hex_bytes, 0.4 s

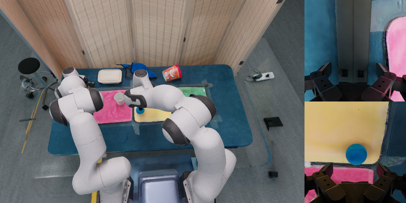R -82 1115 633, -7 100 -2, 12 -1 -99, 85. L -506 1204 727, -1 100 -1, 99 1 -11, 85. Camera 1228, 0 86 50, 100 0 0

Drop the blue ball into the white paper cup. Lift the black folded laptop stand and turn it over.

8418567EC80D8B07FC0008027FD85C800800800003
